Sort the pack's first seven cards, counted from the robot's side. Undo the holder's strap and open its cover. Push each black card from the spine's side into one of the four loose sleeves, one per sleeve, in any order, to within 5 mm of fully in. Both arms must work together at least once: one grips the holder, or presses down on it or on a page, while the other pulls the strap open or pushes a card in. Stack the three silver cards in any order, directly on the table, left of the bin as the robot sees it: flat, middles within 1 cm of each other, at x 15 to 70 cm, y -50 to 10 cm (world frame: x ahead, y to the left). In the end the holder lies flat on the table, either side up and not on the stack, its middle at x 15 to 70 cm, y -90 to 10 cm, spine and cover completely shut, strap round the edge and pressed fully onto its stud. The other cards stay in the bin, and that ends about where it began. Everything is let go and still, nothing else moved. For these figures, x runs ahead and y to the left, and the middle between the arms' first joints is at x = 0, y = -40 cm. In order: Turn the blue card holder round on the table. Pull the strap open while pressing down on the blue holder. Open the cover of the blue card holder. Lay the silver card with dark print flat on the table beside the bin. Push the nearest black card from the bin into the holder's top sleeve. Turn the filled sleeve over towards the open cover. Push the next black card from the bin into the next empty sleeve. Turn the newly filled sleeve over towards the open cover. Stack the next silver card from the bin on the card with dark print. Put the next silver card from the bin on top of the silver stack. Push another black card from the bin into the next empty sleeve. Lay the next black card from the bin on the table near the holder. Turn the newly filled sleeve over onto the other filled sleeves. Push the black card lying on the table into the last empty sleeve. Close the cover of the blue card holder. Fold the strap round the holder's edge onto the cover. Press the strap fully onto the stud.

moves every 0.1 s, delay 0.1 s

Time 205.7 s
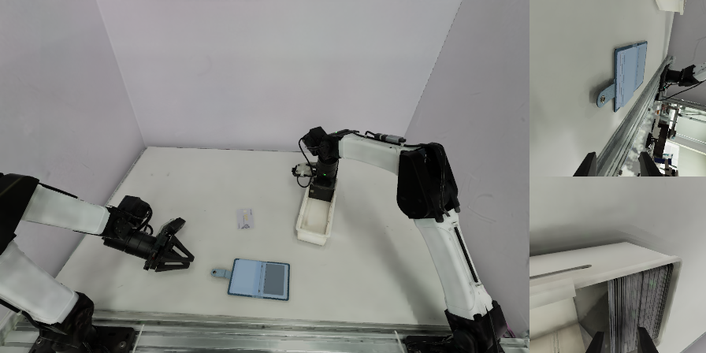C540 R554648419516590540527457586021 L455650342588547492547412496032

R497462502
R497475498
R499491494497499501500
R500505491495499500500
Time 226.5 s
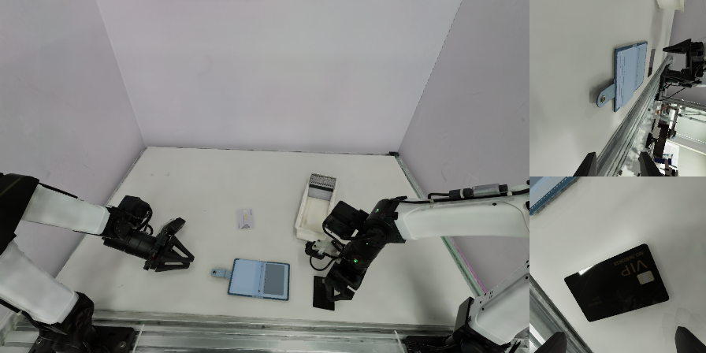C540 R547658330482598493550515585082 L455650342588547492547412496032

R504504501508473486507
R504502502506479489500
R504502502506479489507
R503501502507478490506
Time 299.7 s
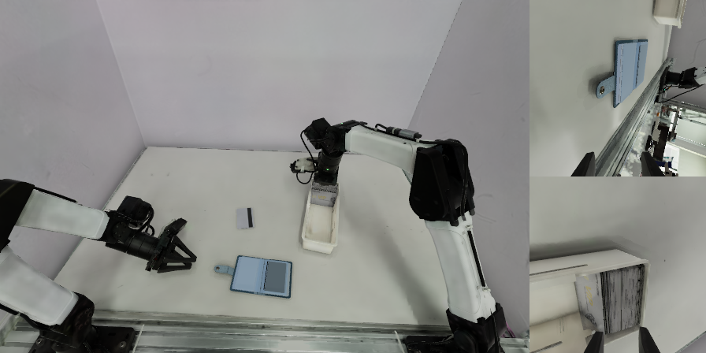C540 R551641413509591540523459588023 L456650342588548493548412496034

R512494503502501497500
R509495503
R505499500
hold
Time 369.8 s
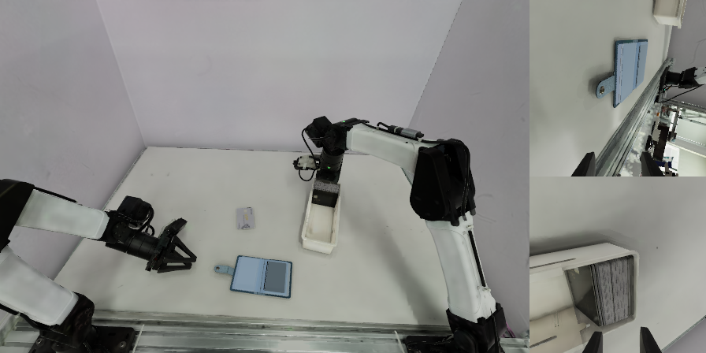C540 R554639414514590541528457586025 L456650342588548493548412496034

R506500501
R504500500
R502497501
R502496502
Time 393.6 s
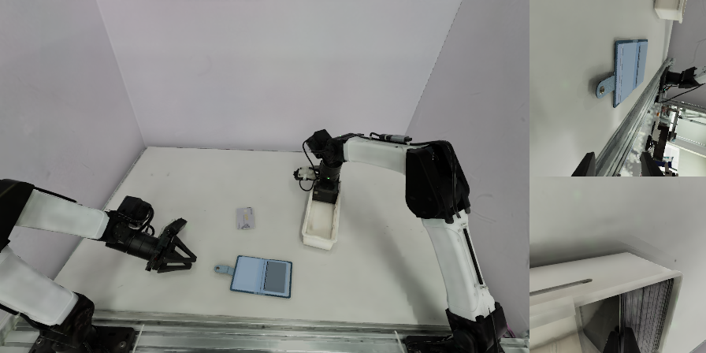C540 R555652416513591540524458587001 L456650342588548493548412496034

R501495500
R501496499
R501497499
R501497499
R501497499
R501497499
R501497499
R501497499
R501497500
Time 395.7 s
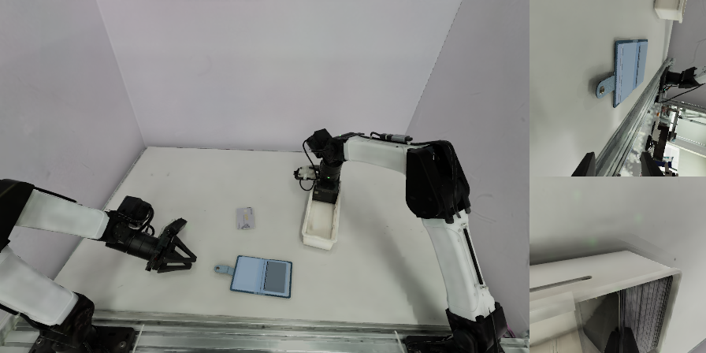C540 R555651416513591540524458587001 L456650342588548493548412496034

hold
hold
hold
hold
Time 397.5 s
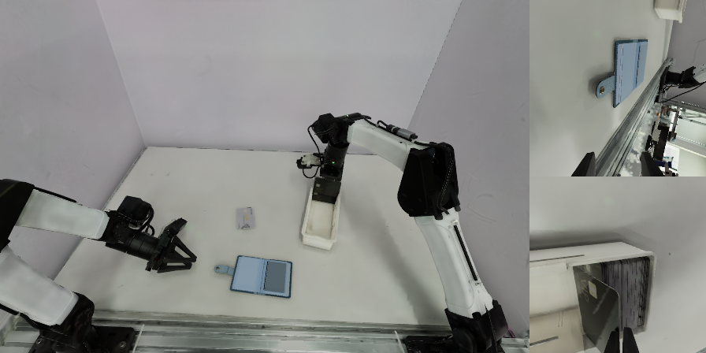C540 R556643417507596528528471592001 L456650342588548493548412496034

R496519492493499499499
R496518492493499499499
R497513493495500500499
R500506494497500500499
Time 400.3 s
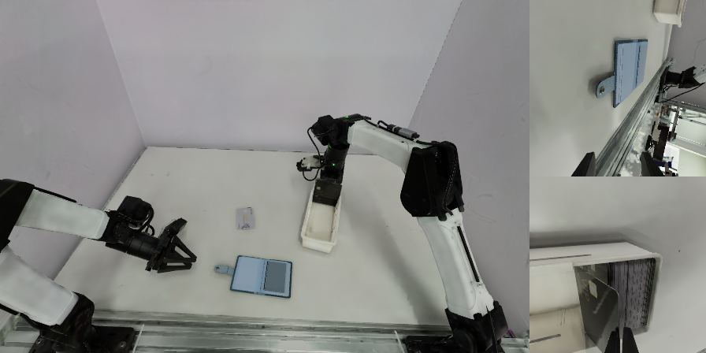C540 R556639413510595531526468591001 L456650342588548493548412496034

R498467504514501496500
R498481506510501497500
R498496510507501498500
R498505510504501498500
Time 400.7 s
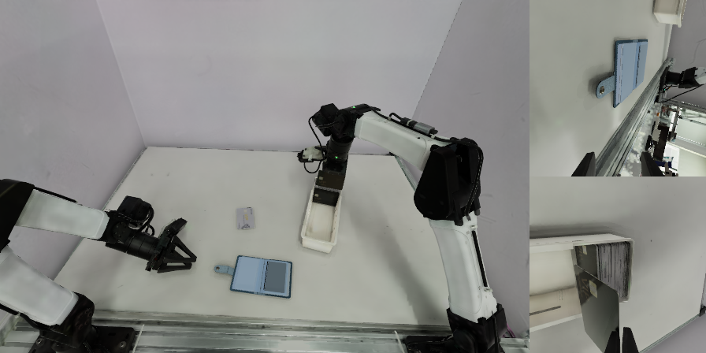C540 R556630412511592538525460588001 L456650342588548493548412496034

R498507510504501498500
R497506510504500499500
R497506509503500499500
R496506506
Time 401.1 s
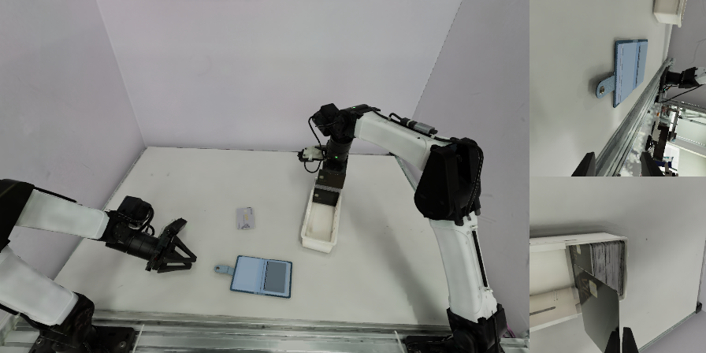C540 R556630414512590541526457587001 L456650342588548493548412496034

R497506504
R498506502
R499506502
R499505501
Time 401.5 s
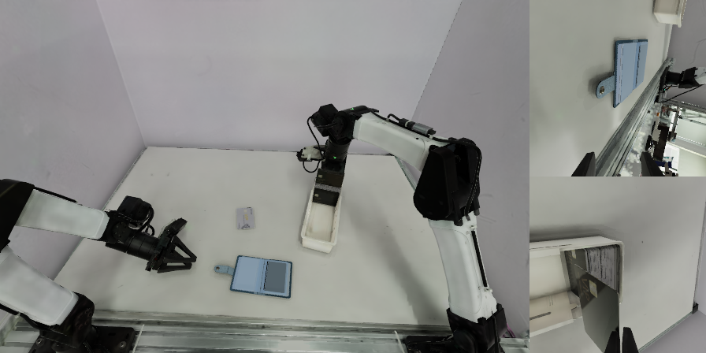C540 R555632414513590541525457587001 L456650342588548493548412496034

R500502501
hold
R500495501
R500495501
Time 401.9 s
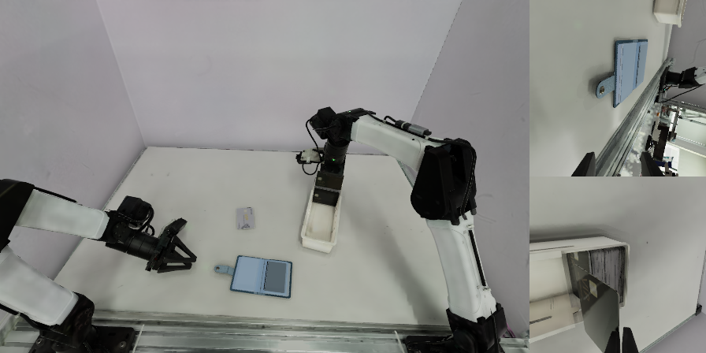C540 R555633414513591540525458587001 L456650342588548493548412496034

R500496500
R500497500
hold
hold
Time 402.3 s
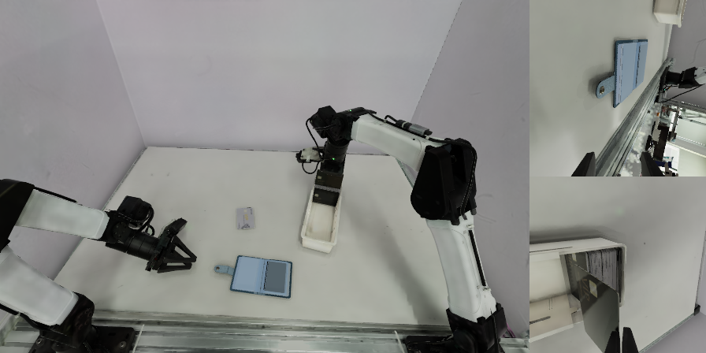C540 R555632415513590541525457587001 L456650342588548493548412496034

hold
R501500498
hold
hold
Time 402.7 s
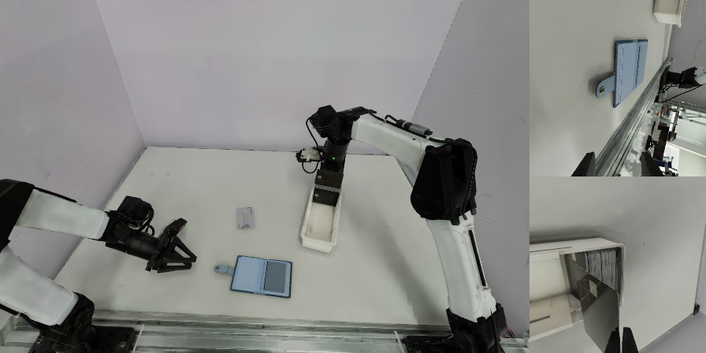C540 R555632414513590541525457587001 L456650342588548493548412496034

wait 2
R499500486497506505500
R498500473494512510500
R497501460491517514500
R496497451490520517500
R493491450491522520500
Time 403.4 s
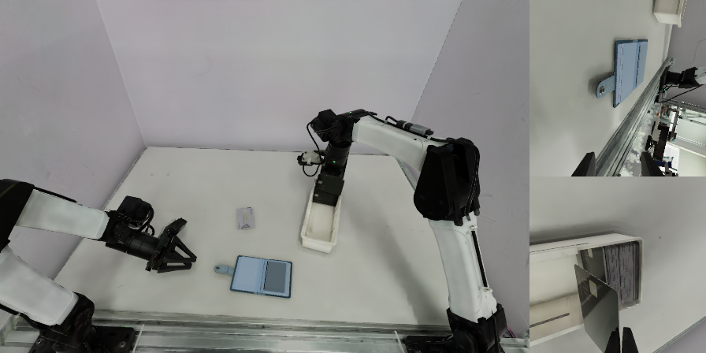C540 R556635407511594532537466586001 L456650342588548493548412496034

R491490450491522521500
R491492450490523521500
R491496450489523521500
R490498450489523520500
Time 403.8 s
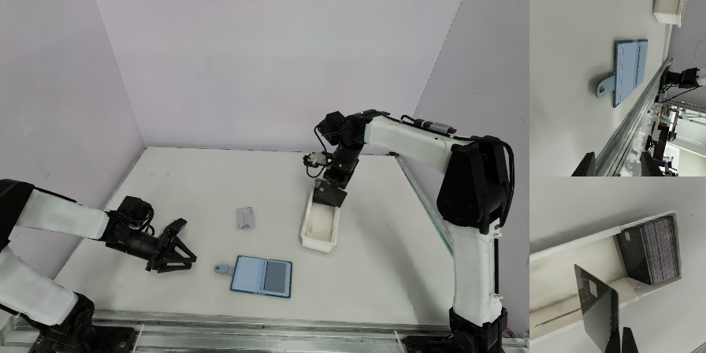C540 R555633394500597524558481579001 L456650342588548493548412496034

R490498451489523521500
R488497453490524521500
R487496454490524522500
R487496455490524522500
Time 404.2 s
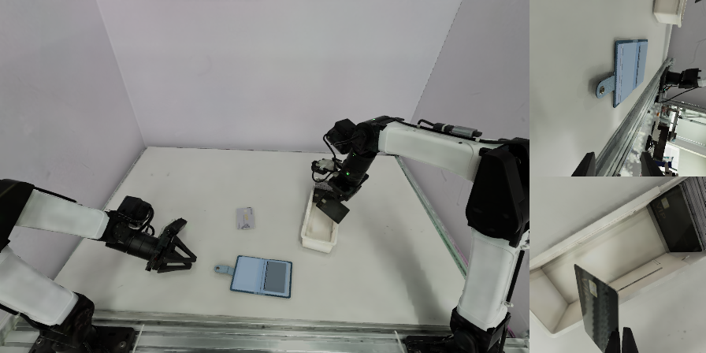C540 R555633379489598514575499566001 L456650342588548493548412496034

R486497455490523522500
R486497456490523522500
R486497456490523522500
R485502457489523522500
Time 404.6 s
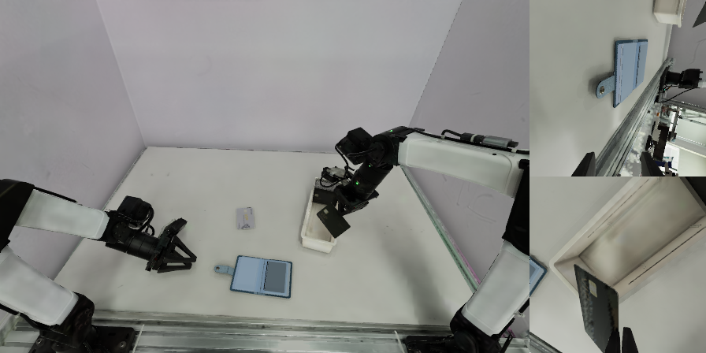C540 R553632366475596509586517548001 L456650342588548493548412496034

R486506457489523522500
R485510457489523522500
R485512458489523522500
R484509460489523522500
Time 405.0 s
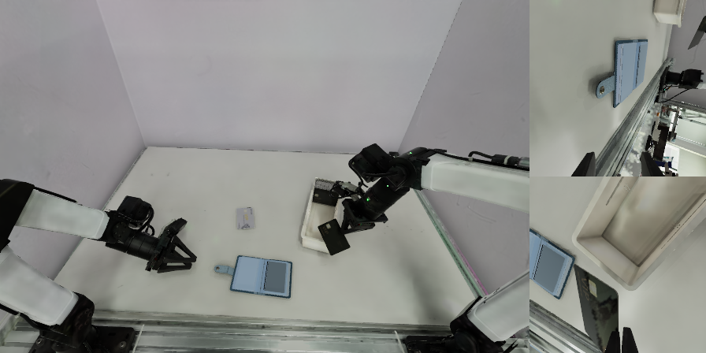C540 R552636352462592507590535527001 L456650342588548493548412496034

R484508461489523523500
R485516466490521521500
R486524468491519520500
R487527475492517517500
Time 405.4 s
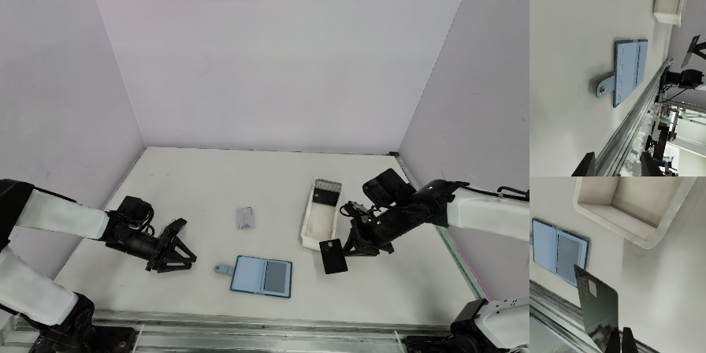C540 R551641339449586508586551507001 L456650342588548493548412496034

R487527481493515516500
R486522487495513515500
R487519490497510514500
R488515492497508512500
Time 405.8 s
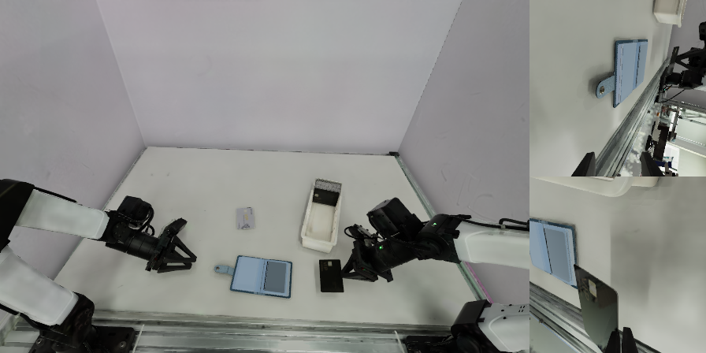C540 R550651333443582509581558492000 L456650342588548493548412496034

R489511493498507511500
R490508495499505510500
R492507494499504509500
R494506495499503507500
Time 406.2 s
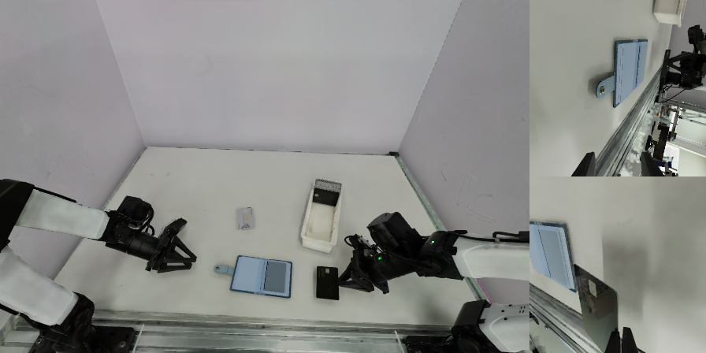C540 R549655331439578511577562487000 L456650342588548493548412496034

R495506496499502506500
R495507496500501505500
R497510496500501504500
R498511495
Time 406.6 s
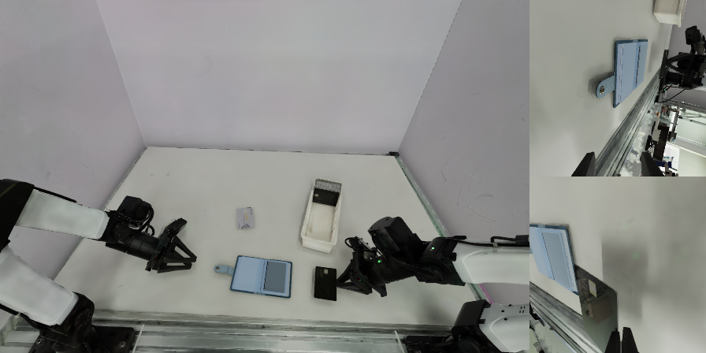C540 R547656331436576513575565486000 L456650342588548493548412496034

R499510496
R499507497
R499505497
R500506496
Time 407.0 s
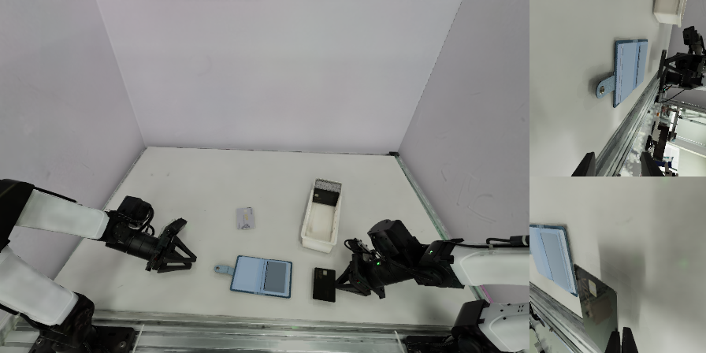C540 R547656331436575514574566486000 L456650342588548493548412496034

R501506495
R501506495
R500503497
hold
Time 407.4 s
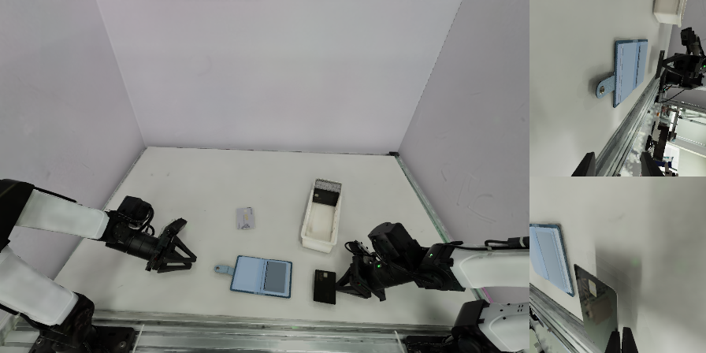C540 R548658330436575513574566485000 L456650342588548493548412496034

hold
hold
hold
R500503498
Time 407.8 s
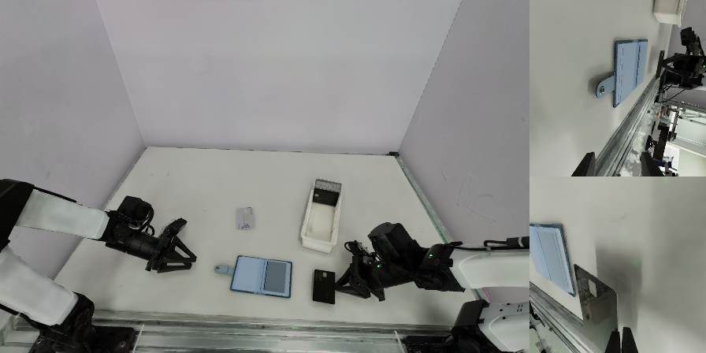C540 R547658330435575513573566485000 L456650342588548493548412496034

R501507498
R501509499
R500510499
R498508501
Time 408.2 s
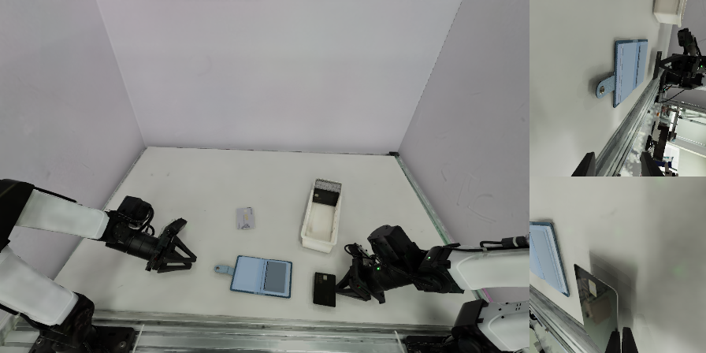C540 R548661329436576512574565484000 L456650342588548493548412496034

R498507502
R498503502501500501514
R498500502501500501512
R498498503501500501510
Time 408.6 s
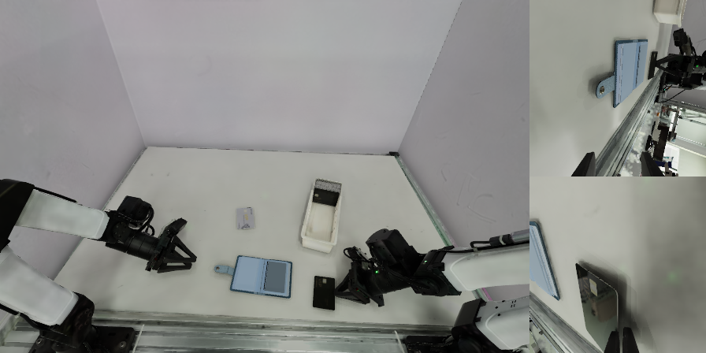C540 R548663329436576512574566484012 L456650342588548493548412496034

R498498502
R499499502
hold
R501497501
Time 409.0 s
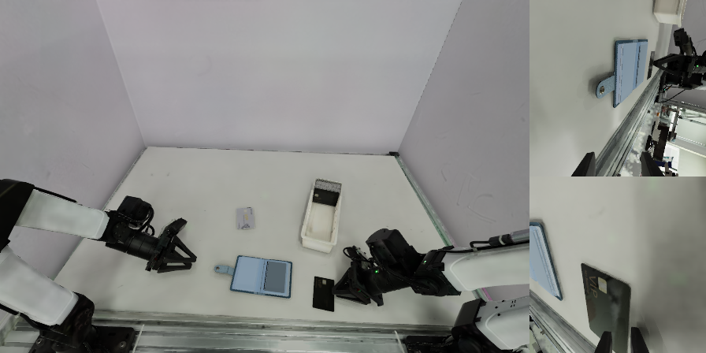C540 R547663329435575512574566485012 L456650342588548493548412496034

R503494500
R508488500501500500512
R514483499500500500512
R512484498502492496514
R509489498504485492507
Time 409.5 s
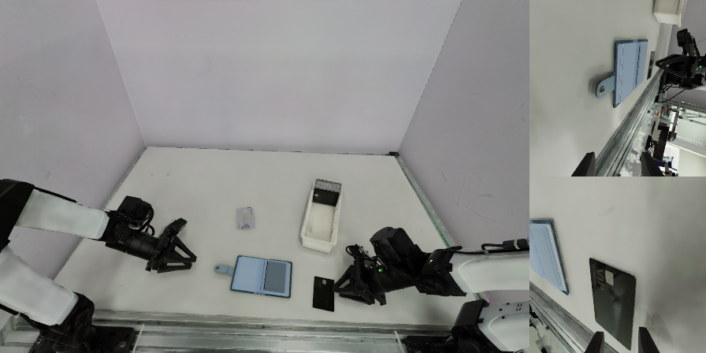C540 R550659329434574512573567487026 L456650342588548493548412496034

R503493498505478488510
R501493499507475488507
R502493499508474487510
R503493498508473487507
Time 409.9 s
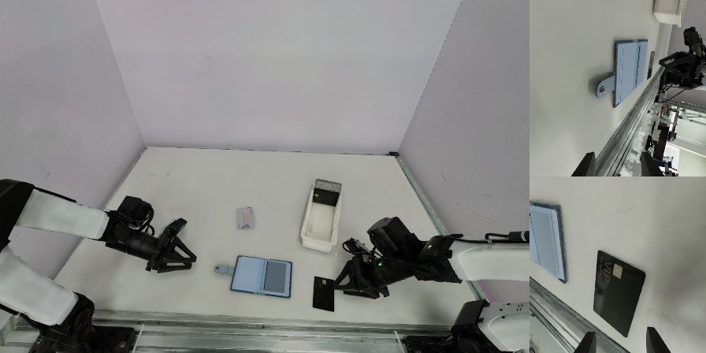C540 R549657329441580504580559507038 L456650342588548493548412496034

R503494498508473487510
R503495498508472487507
R504498497509472486510
R504500497509472486507
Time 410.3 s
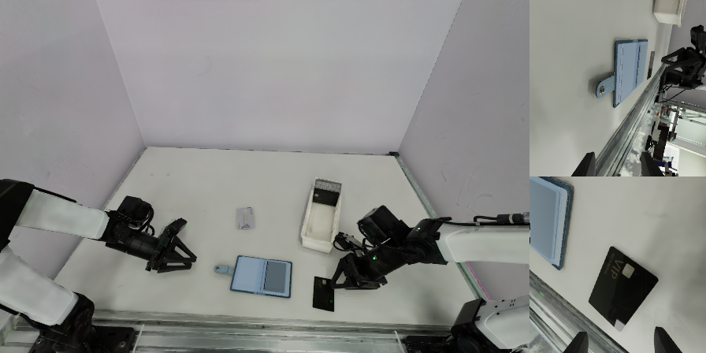C540 R548655330447585497581551527048 L456650342588548493548412496034

R505500498510472486510
R505500500510472486507
R505500501510472485510
R505499501510472485507
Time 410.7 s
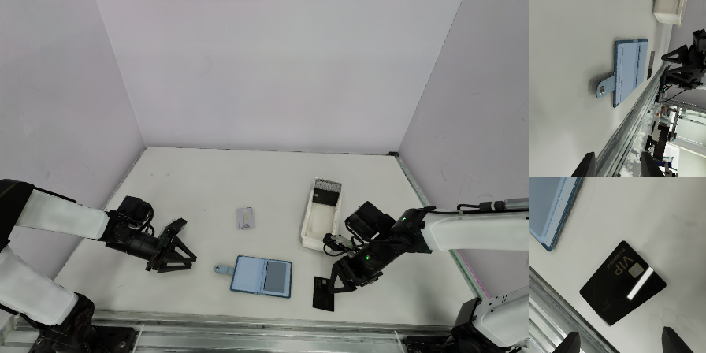C540 R547656329458590492576540551060 L456650342588548493548412496034

R506499501510472485510
R507499501510473485507
R507499501509473485510
R507499501509473485507
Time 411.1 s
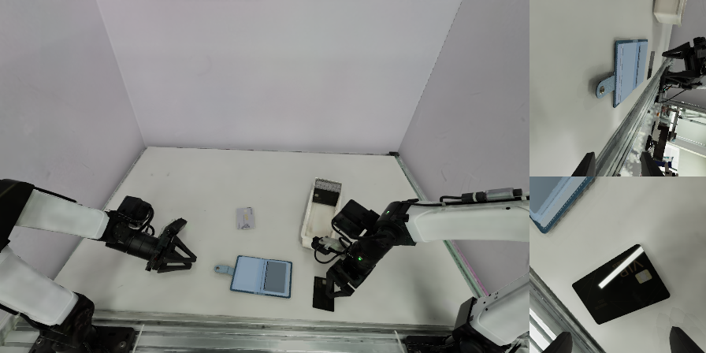C540 R546656329471595491565527571071 L456650342588548493548412496034

R507500502509472485510
R507501502510472485507
R507503503510473485510
R507504503509473485507
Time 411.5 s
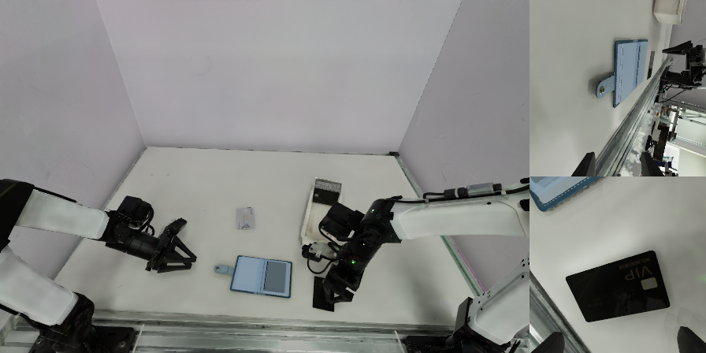C540 R546658329485599493544513589085 L456650342588548493548412496034

R507502504507480488500
R507502504507480488507
R506501505508479489506
R505500504507482490500
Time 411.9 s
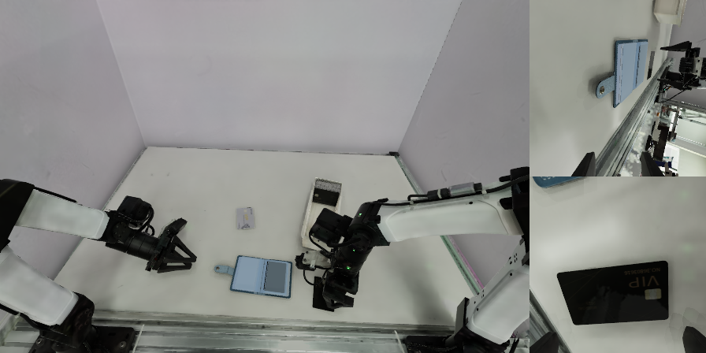C540 R546660329492600496530506595093 L456650342588548493548412496034

R505498504505487492500
R506496504503493494500
R506495504502496495500
R505495503502497495500
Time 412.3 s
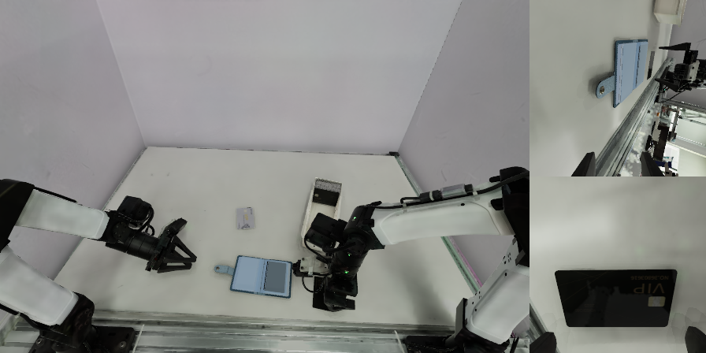C540 R546661330496600499521502598093 L456650342588548493548412496034

R505495503501498496500
R504495502501498496500
R504497500500499497500
R504499499
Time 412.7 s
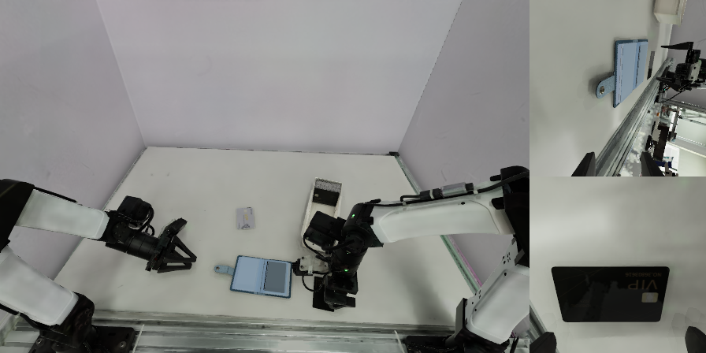C540 R546660330499600500520500598093 L456650342588548493548412496034

R502500499
hold
hold
hold
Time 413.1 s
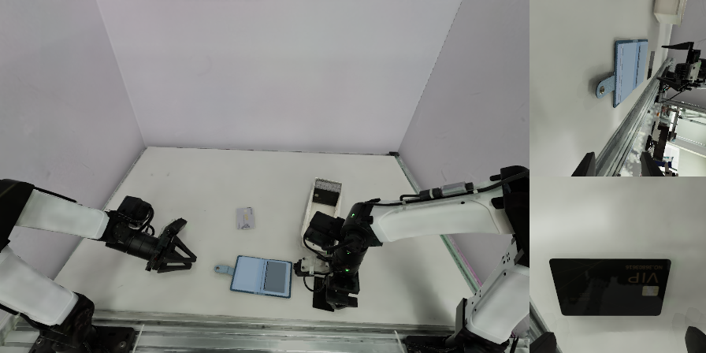C540 R547660330500600499520501598093 L456650342588548493548412496034

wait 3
R499504498
R499508497
R500511495500501501500
R502512495
R504513495
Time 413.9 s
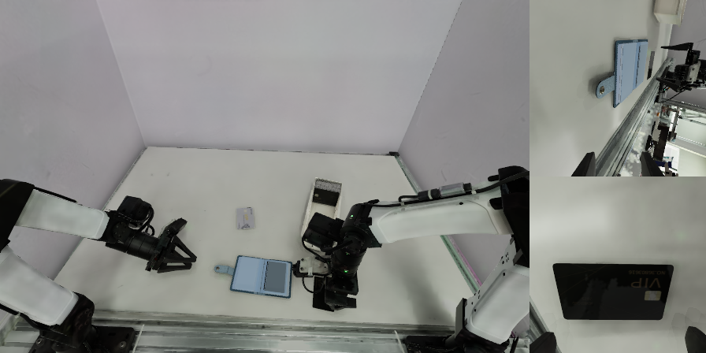C540 R546660330499600500518500598093 L456650342588548493548412496034

R506513495499503499500
R506513495499503499500
R507513495499503499500
R507513495
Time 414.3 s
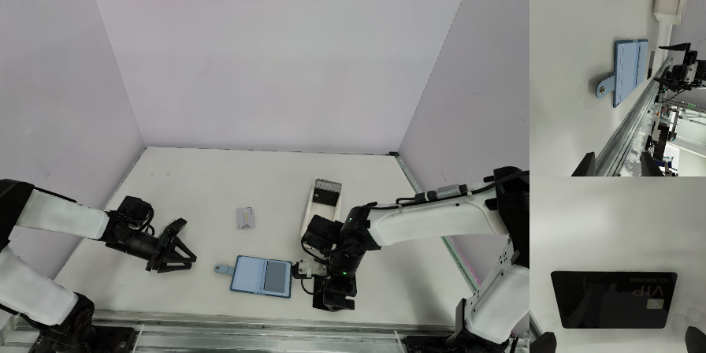C540 R545662330499600500519500598093 L456650342588548493548412496034

R507513496
R507512496
R507510496
R508508496
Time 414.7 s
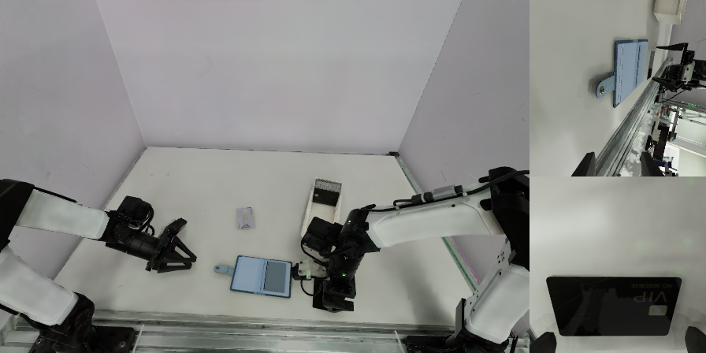C540 R545663330499600501519500598093 L456650342588548493548412496034

R508508496
R508508495
R508508495
R507506496
